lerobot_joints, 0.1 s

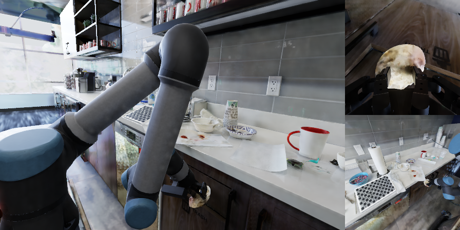R joints -209 -39 144 -231 -79 136, 481 -58 -164, 59 -10 -80, -23 93 -29, 38. Camera 18 -437 287, 62 75 -22, 77 -63 4
{"j1.pos": -209.1, "j2.pos": -38.7, "j3.pos": 144.1, "j4.pos": -231.0, "j5.pos": -78.6, "j6.pos": 135.5, "grip.pos": 45}

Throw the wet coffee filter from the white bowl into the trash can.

{"j1.pos": -208.4, "j2.pos": -32.0, "j3.pos": 140.8, "j4.pos": -239.2, "j5.pos": -77.8, "j6.pos": 137.1, "grip.pos": 0}
